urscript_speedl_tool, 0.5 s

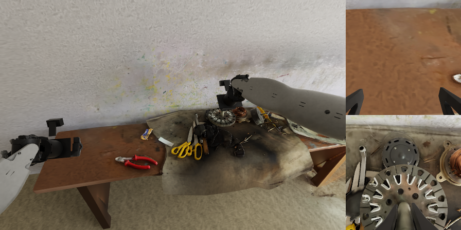R 243 535 634, -4 89 46, 99 -2 12, 17. L -403 538 401, -6 78 62, 99 -1 10, 89. Base. Camera 693, 0 67 74, 100 0 0

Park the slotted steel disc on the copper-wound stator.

speedl(in_tool([0.007, 0.029, -0.004, -0.02, 0.00, 0.02]), a=5) # right
rq_move(255) # right
speedl(in_tool([0.000, 0.000, 0.000, 0.00, 0.00, 0.00]), a=5) # left
rq_move(2) # left
set_base([0.000, 0.000, 0.000])
